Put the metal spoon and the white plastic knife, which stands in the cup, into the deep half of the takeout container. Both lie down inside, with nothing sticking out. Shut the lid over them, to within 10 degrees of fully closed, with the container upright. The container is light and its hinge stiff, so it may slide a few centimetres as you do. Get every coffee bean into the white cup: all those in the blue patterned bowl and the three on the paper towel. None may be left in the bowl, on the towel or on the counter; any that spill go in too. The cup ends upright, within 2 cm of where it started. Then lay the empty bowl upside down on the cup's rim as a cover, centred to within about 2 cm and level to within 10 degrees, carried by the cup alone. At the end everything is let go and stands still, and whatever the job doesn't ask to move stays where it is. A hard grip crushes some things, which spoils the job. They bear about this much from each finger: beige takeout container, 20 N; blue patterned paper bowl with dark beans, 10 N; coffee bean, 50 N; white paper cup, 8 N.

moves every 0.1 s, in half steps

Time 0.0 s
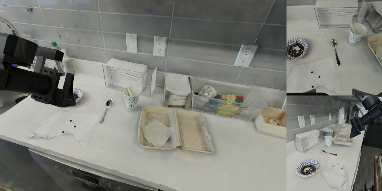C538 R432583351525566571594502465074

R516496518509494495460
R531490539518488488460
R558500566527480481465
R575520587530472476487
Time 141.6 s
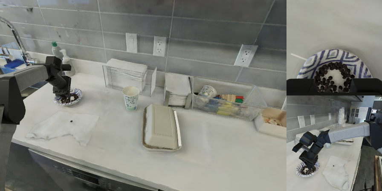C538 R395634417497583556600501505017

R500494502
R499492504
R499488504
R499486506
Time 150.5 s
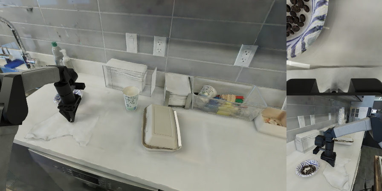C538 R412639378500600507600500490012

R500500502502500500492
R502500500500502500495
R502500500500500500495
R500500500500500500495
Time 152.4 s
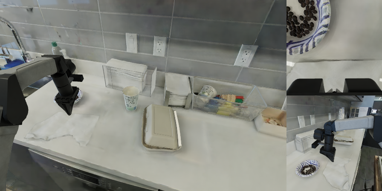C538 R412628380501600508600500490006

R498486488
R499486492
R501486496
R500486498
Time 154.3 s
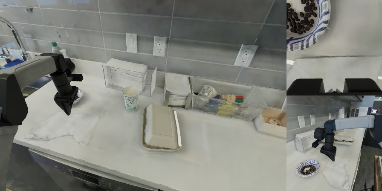C538 R412626378500600507600500490006

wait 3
R497500508506498499500
R494500515512496500500
R487496537531492498500
R479498552542488500500
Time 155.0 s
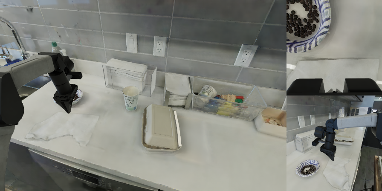C538 R412625380501599515600500490006

R470500569553484499500
R468500586561482498500
R462502602561480498500
R459502609559480500500
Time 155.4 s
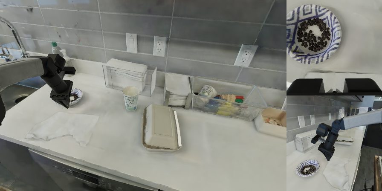C538 R408623389501592540600500497006

R449502624548484501500
R438504627536486501500
R439516621522490501500
R444542611510494501500
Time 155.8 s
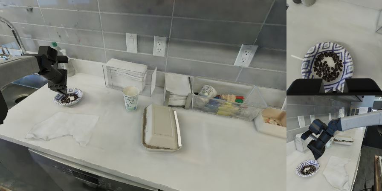C538 R400617407498581559600500503006

R464578568
R484600532486500500500
R497604508482502498500
R499596506486502498500
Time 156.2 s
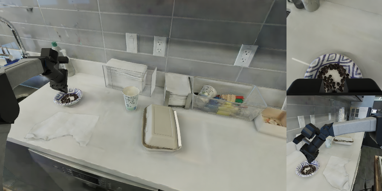C538 R396623417497579561600501504006

R499580504488500498500
R497568506492500499500
R497560506492500499500
R497558506492500499500
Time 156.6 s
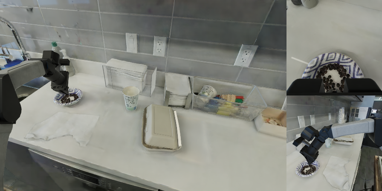C538 R396626417497580560600501504006

R498558502492500499500
R498556500492500499500
R498556500492500499500
R498556498490500499500
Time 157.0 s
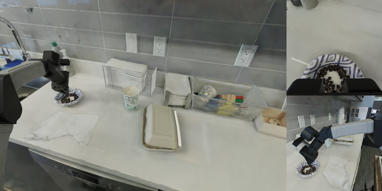C538 R396627418497580560600501504006

R499554496490500499500
R497540494492500499500
R496516497
R496496499
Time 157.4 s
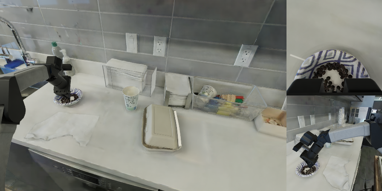C538 R396633417498582557600500504006

R496494499
R498494500
R500494500
R502494500
R500494500
R502494500
R502494500
R500494500
R500496500
R500496500
R502496500
R500496500
R500496500
R500496500
R500496500
R500496500500500500514
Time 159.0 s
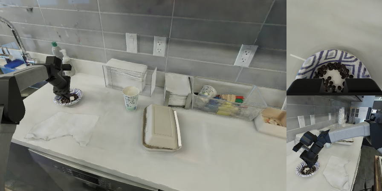C538 R395633417498582557600500504007

R500496500500500500512
R502496500500500500509
R500496500
R500496500
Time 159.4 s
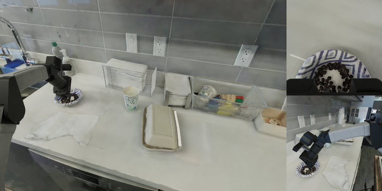C538 R395633417498582557600500504017

R500496500
R500496500
R500496500
R500496500
R500496500
R500496500
R503452490504496499500
R507406481509494495500
R507388481516484484511
R508390487524476473511
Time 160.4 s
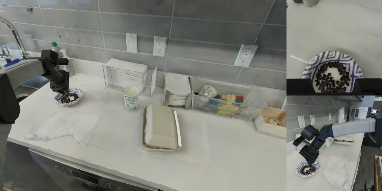C538 R396621415498579561600497506026

R505432480522462455505
R499480476518452440500
R496510471516446429500
R498510473517442424500
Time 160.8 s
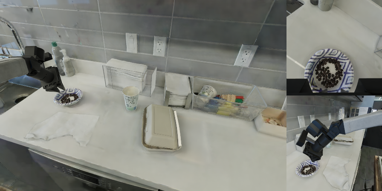C538 R395615410502574567594476524027

R503490480523442422500
R508468489531440423500
R507456491535440424500
R505456491535440424500
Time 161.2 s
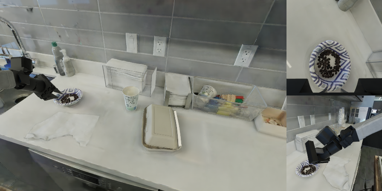C538 R395616401506567574565441548027

R501462490533440424500
R498468488531442423500
R493480489528446431500
R489488492526450441500
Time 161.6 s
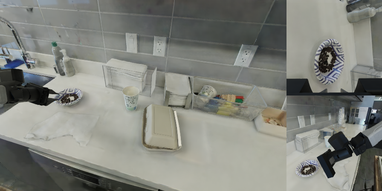C538 R395614396505558581531422554027

R498516502518462454500
R507542507513472463500
R506550513507482477500
R502562516504488486500
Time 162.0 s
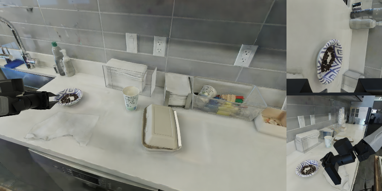C538 R395617396503551586507414551027

R500562512499492492500
R503558505497494494500
R501552494493496495500
R495550489490500497500
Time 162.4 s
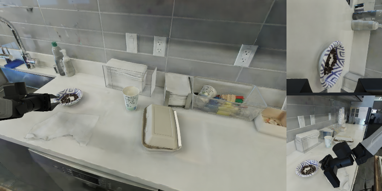C538 R395620397503551586505414551027

R496550487490500497500
R500550488490500497500
R502548488490500497500
R502548488490500497500
R502548488490500497500
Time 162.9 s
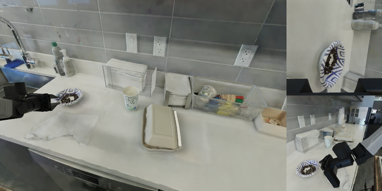C538 R395621397503551586505414551027

R502548488490500497500
R499542490490498497500
R499524494
R498504500
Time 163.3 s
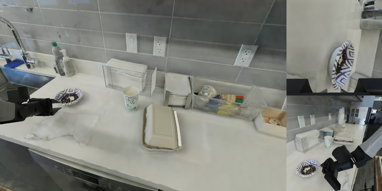C538 R395627395504555583504417555027

R497494504
R497494504
R497494504
R497494504
R498496502
R498496502
R498496502
R498496502
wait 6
R501490510504500501500
R503484521508500501500
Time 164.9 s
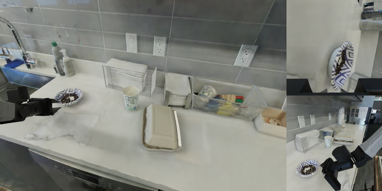C538 R395627396503555584503416555027

R502490529508500501500
R503496537508500503500
R503508539
R503518537
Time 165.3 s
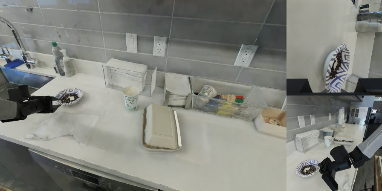C538 R394626400502552585503415552027

R507522535
R509520536
R513516536
R514518532
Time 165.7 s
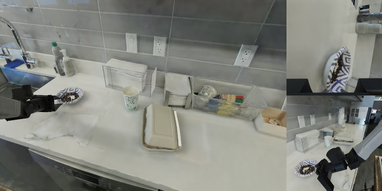C538 R393628405501551586503414551027

R515520522
R514520516
R512530502494504499500
R511536493490506499500
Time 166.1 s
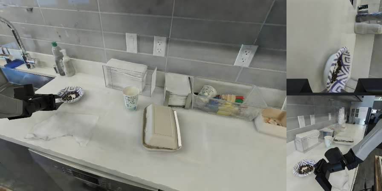C538 R393628407501550587503413550027

R511536491490506499500
R511538491490504499500
R513536492490506499500
R513536492490506499500
R513536492490506499500
R515536492490506499500
R511534491490504499500
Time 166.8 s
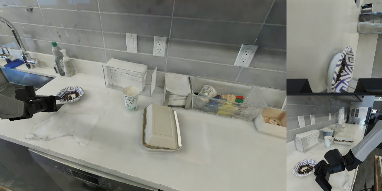C538 R393632406502552585503415552027

R507516493494504501500
R506498499
R504492499
R504492499
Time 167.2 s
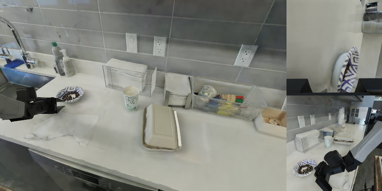C538 R394634405502554584503416554027

R504492501
R504492501
R504494501
R502494500
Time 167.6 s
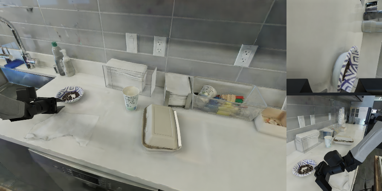C538 R394634405503554584504416554027

R502494500
R502494500
R502494500
R502494500
R502494500
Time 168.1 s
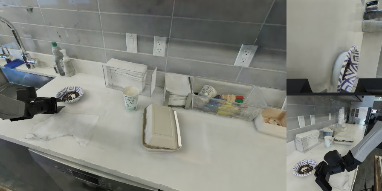C538 R394634405503554584504416554027

R500494500
R498494502
R498494502
R498494502
R498494502
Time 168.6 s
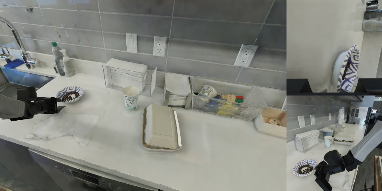C538 R394634405503555584504416555027

R500472512506498499510
R503450523510496499510
R502446527512496500506
R498448528512494500500
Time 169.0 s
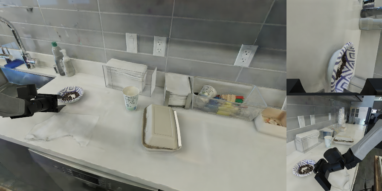C538 R396630407504553585505415553038

R493460523508492499500
R489472519504492499500
R489496519501492496500
R491510523499492496500
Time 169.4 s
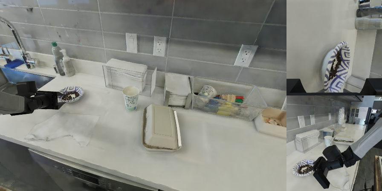C538 R396627408504552585505415552038

R490510529502492498500
R489514533504494499500
R490524531502494498500
R490532527500494498500
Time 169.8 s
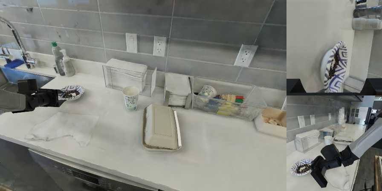C538 R396626411504551586505414551038

R491528523500494498500
R491522521502494498500
R489532509498494498500
R484544498494494497500
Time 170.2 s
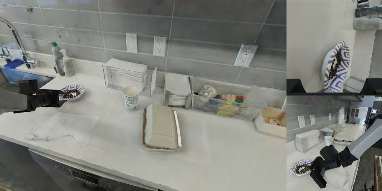C538 R396627412504551586505414551038

R484542496494494497500
R484542498494494497500
R486542498494496497500
R488542498494496497500
R490542499494496497500
R490540499494496497500
R490534499496496497500
R490518499
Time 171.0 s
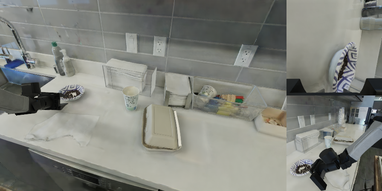C538 R396633411505554584504416554038

R490502501
R492496501
R496496501
hold
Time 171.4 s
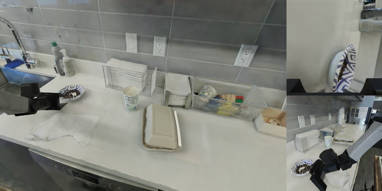C538 R395632412504553585503415553038

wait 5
R503496505
R507492511500500502500
R504492515
R502494518
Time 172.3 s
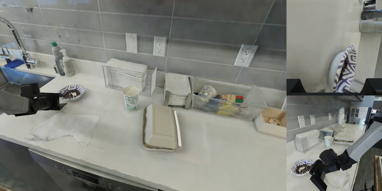C538 R395632412503553585503415553038

R501494524
R501498524498500502500
R503502523
R504502519
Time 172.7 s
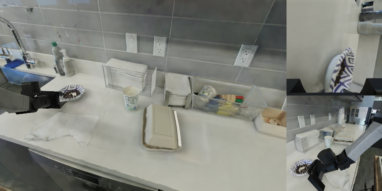C538 R394632415502553585503415553038

R506502515
R506502513
R505506507496502501500
R504510501494504499500
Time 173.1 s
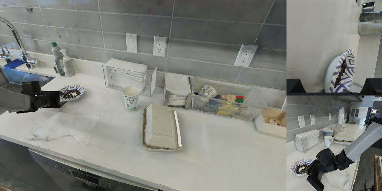C538 R393632415501553585503415553038

R504510501494504499500
R504508501
R506506503
R505504505
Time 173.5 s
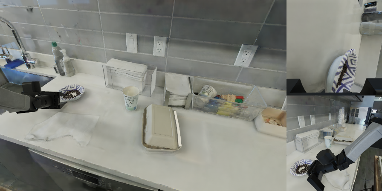C538 R393633415502554584503416554038

R505502505
R507502505
R505500505
R504498503
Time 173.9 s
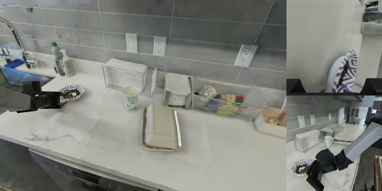C538 R393634415502555583502417555038

hold
hold
hold
hold
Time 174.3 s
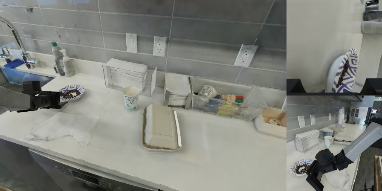C538 R394634415503556583503417556038

hold
hold
R500498502502498500470
R500500500502498500470
R500500500502498500484
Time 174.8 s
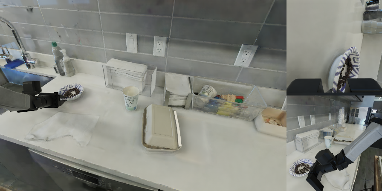C538 R394634415503556583504417556008

hold
hold
hold
hold
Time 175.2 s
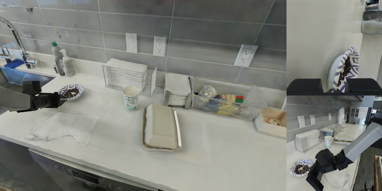C538 R394634415503556583504417556008

hold
hold
hold
hold
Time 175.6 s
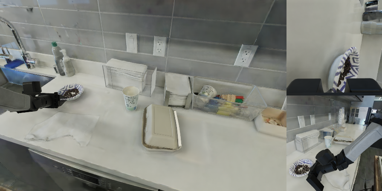C538 R393634415502555583504417555008

hold
R502484500
R502468500
R503450496
R503434492
R502412482
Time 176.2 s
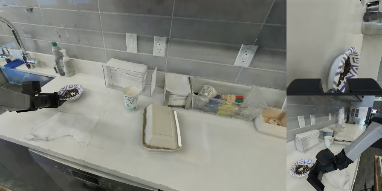C538 R394633414502557582503418557008

R503390476
R504372470
R503372462
R502388456
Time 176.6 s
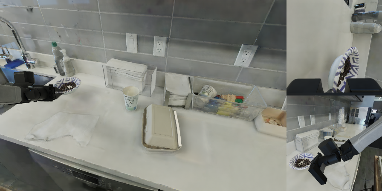C538 R394617411501554584503416554008

R502408454
R503436460
R505456466494502499500
R504472474
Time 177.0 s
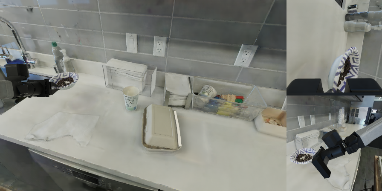C538 R395610407502555584503416555008

R501476480
R500472484
R500466488
R499464490
